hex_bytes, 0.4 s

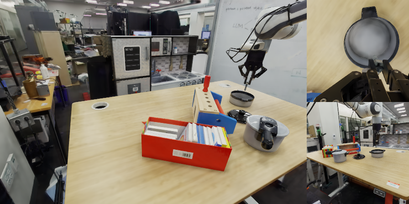R 528 255 782, -1 100 -2, 90 0 -43, 18. Camera 392, 1 45 89, 100 -2 0

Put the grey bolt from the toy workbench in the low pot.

800803803803803809FED
